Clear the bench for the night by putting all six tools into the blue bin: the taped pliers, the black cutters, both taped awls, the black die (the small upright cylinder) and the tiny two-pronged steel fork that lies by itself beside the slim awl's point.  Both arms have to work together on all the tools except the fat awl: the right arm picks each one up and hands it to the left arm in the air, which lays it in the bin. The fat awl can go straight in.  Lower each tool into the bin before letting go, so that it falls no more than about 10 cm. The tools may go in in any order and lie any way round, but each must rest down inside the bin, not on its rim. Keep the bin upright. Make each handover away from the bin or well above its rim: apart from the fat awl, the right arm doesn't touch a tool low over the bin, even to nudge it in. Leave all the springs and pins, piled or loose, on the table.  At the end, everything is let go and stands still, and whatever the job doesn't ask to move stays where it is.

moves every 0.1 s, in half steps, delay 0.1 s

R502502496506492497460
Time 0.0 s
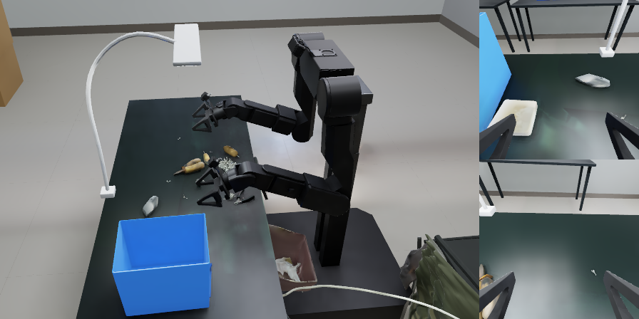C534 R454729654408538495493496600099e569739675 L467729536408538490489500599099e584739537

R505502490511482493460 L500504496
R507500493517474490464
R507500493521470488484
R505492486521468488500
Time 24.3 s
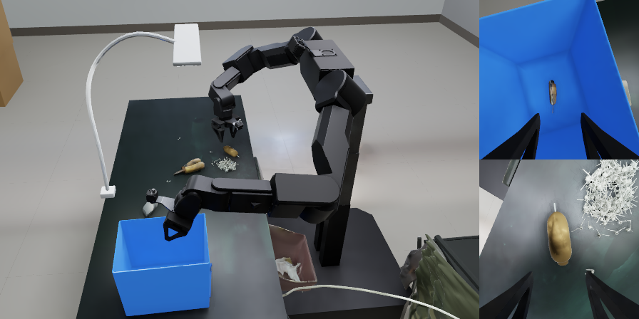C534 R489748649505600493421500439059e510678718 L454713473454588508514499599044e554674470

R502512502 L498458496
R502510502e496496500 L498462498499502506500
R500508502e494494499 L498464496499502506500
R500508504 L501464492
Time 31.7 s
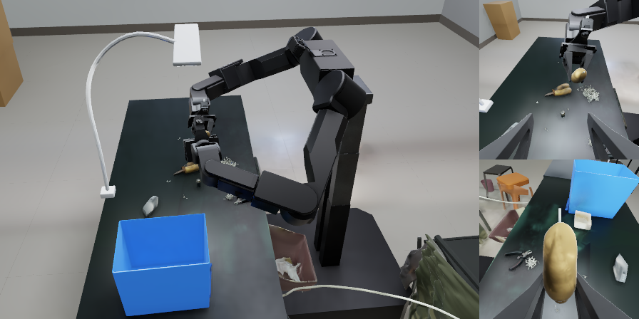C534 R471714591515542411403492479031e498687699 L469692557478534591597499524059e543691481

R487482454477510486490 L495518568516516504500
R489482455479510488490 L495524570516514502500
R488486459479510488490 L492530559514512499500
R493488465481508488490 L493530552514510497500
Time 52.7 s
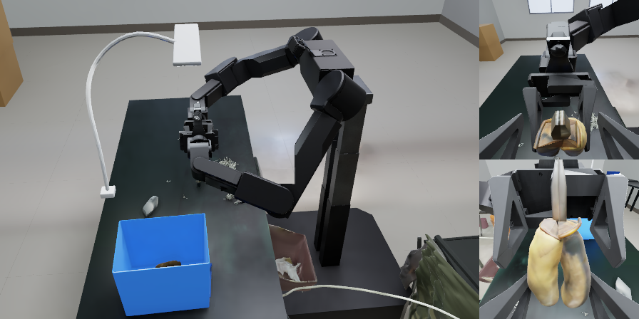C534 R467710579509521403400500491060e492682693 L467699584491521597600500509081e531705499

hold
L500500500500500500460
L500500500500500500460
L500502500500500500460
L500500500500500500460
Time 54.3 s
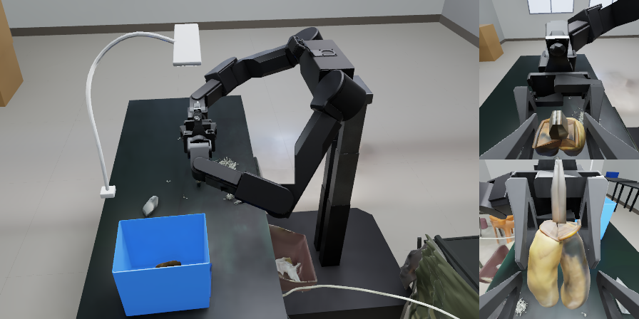C534 R467709579509521403400500491083e492682693 L467699584491521597600500509050e531705499

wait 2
R499500510 L501494472
R498498522 L504488442
R495494532 L496488417494488495490
R495494532 L485494406487478493490
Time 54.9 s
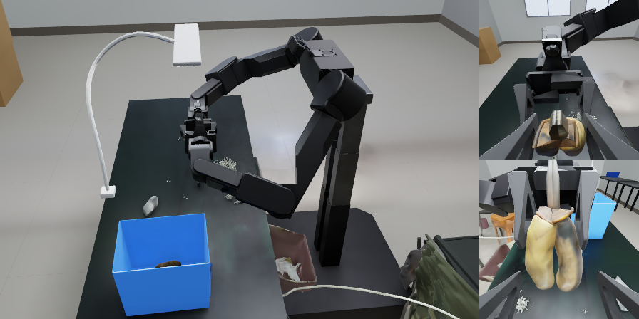C534 R467710581509521403400500491083e493681695 L468698579491520598600499509050e533704496

R498490524 L492490425488482495490
R504494519506502499500 L495488433489480493490
R510496517510506497500 L491492429487476491490
R513496513506504499500 L496494439488482495490
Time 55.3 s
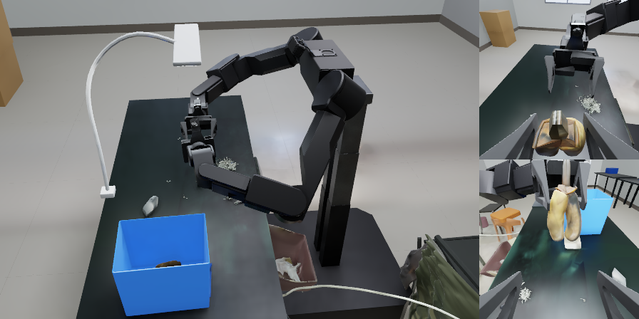C534 R467709586507524403400502493083e495680699 L465697564478529593597494524050e539697487

R518498504506502499500 L494494437489480493490
R521508496512506497500 L493494433487476491490
R525506494510504497500 L498494439489480493490
R529506495509502495500 L497492435489480493490
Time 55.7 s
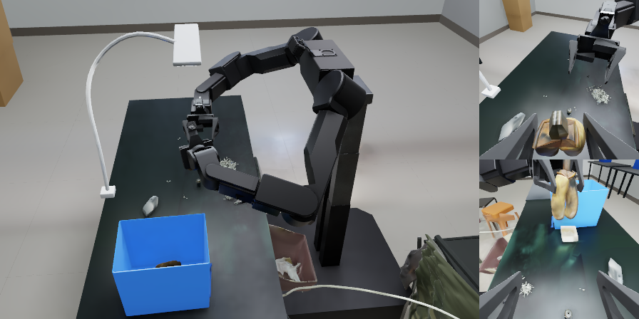C534 R468710587502530405400503498083e496679702 L463697552466538586591492540050e545692481

R525514492511506493500 L495494435487476491490
R525512494509502495500 L496494443489480493490
R529512493509502495500 L497492435489480493490
R527518495513506493500 L493494433489476489490
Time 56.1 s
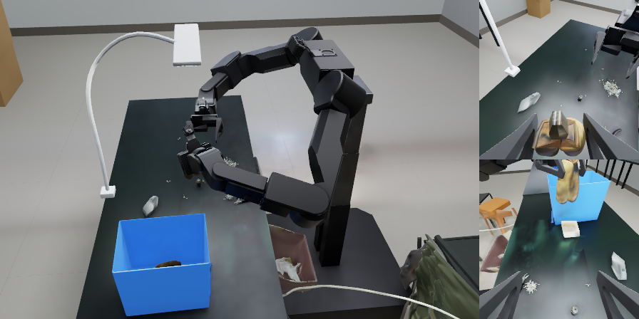C534 R471711586499536407400505503083e496679702 L461696541457547577584490554050e551687476

R529516495509502495500 L496492439489480493490
R533518493509502495500 L495490435487480493490
R529524495515506493500 L493492433487476491490
R531518493511502493500 L494490441488480495490
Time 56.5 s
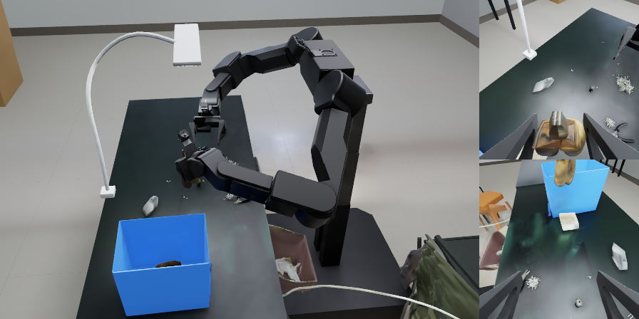C534 R473713586495544410401506509083e496679702 L459697529450556566573488567050e554683473

R533514489509502493500e505520494 L492484437486480495490
R531518489511506493500e503524490 L489484429485476492490
R534512485505502492500 L490480439488480497490e509484493
R534504479507500495500 L489482433488478495490e509486493
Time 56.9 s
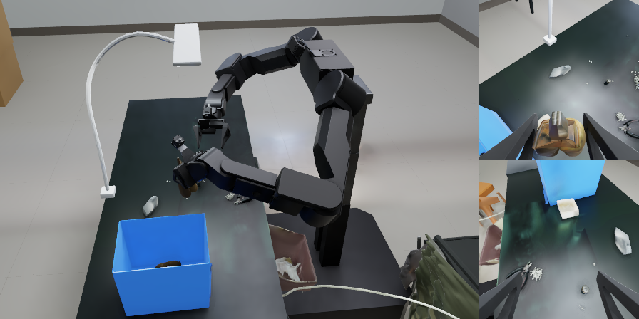C534 R476716586492552415402509515083e497681702 L457697518445565553562490578050e557679471

R530510479511504495500 L485488426487474491490
R535506475507500495500 L488492436489480493490
R540510478507500495500 L489486431488478495490
R536516482509504493500 L490496419487474489490
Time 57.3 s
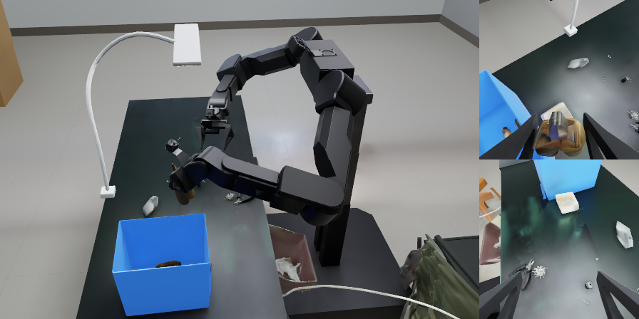C534 R478717585488558419403510521083e496682700 L455696507442571540550493586050e557677470

R540514480507500493500 L493494429489478491490
R538512478507498495500 L493500427489478491490
R534514479511500495500 L496510421489476489490
R534512479509500495500 L496512423491476489490
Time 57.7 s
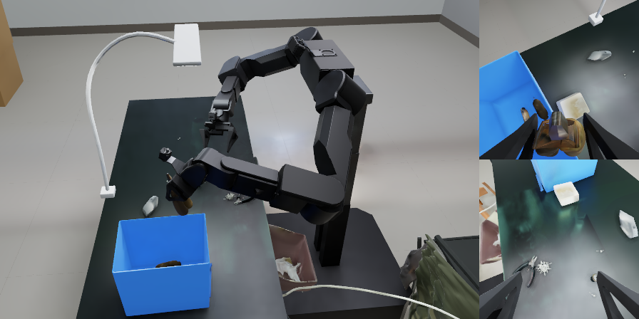C534 R481720585486564424404511527083e496684698 L454698495443578526537497593050e557675469

R536510478507500495500 L500518424493478487490
R536512480511502495500 L500524422493480487490
R536514480509502495500 L501526428493482487490
R541512476507500495500 L503530432495482487490
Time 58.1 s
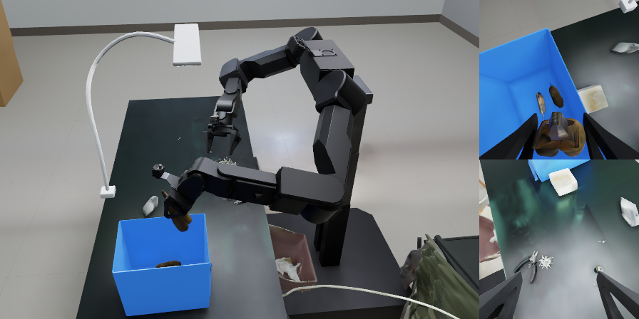C534 R484722584484570431406511533083e494685694 L454703483447584515524498597050e557674469

R538516482511502493500 L501536434497482488490
R536512482509500495500 L502534442497484488490
R536510478509500495500 L499544452499486488490
R538514480511504493500 L494552463499488490490
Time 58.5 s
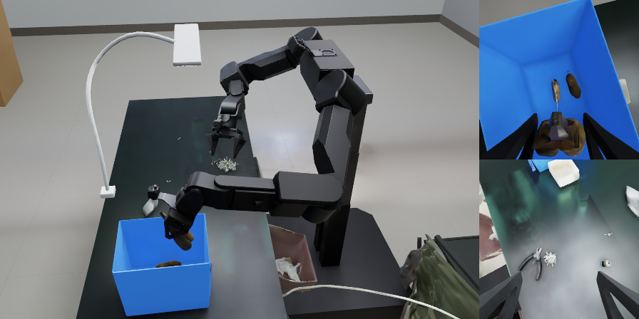C534 R488724583483576437408512538083e493687689 L455710471454588507514500599050e555673469

R534510477507500495500e495522465 L494542475499492492490e483496504
R538510478507498495500 L496544483501494492490e485496505
R534516483513504493500 L493548485499496494490
R538514478513504493500 L494560483499494494490
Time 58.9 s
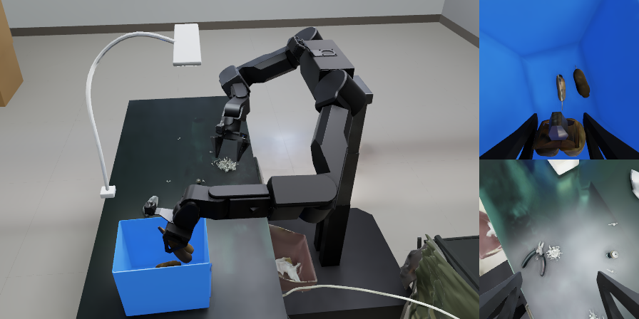C534 R491726582483582445411511544083e491689684 L454720467458591504510500600050e552674470

R545512472513502495500 L494570497501496492490
R541512476513504495500 L496572498501496492490
R540512478515504493500 L499576494501496490490
R536510478515504495500 L501576492501496488490
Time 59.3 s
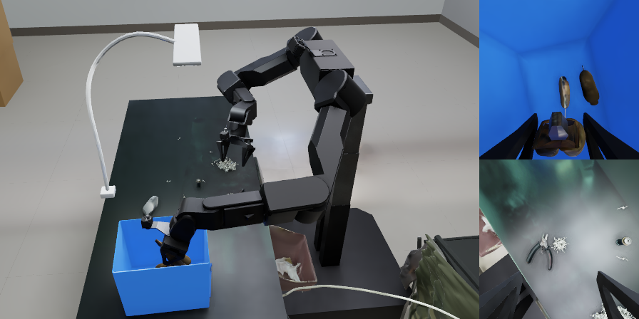C534 R497730580484588455415510552083e489691674 L452731467461592503508500600050e548678473

R532508477512504497500 L501572492501496490490
R528508477512504497500 L501544494501496494490
R528510479514504497500 L503516492
R524512478516506498500e478466423 L503502492498498500522
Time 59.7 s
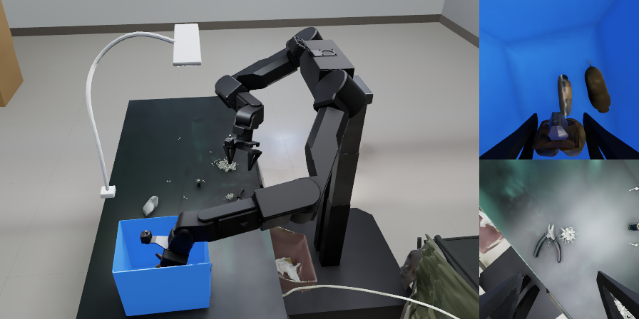C534 R503733579485593466419508558083e487691664 L451742467465594503507499600050e544681476

R522514478516506498500e478460419 L503500492498498500522
R518518480518504500500 L503500492498500500521
R522524480516506498500 L503500494
R522534480515506495500 L504472500500502502500
